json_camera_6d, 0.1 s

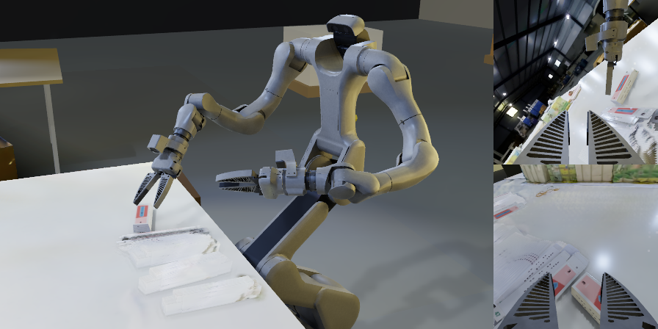R -314 119 1790, -38 83 -41, -79 -6 61, 81. L -68 50 1609, -97 2 24, 21 55 81, 29. Base. Camera 816, 0 -94 -34
{"right": {"position": [-0.314, 0.119, 1.790], "rotation": [-0.480, -0.552, -0.681, -0.791, -0.063, 0.608], "gripper": 0.081}, "left": {"position": [-0.068, 0.050, 1.609], "rotation": [0.110, -0.836, 0.538, 0.212, 0.549, 0.809], "gripper": 0.029}, "base": [0.000, 0.000, 0.000]}

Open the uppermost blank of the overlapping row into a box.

{"right": {"position": [-0.304, 0.122, 1.783], "rotation": [-0.553, -0.578, -0.600, -0.704, -0.061, 0.707], "gripper": 0.082}, "left": {"position": [-0.068, 0.050, 1.609], "rotation": [0.111, -0.836, 0.537, 0.212, 0.547, 0.809], "gripper": 0.030}, "base": [0.000, 0.000, 0.000]}
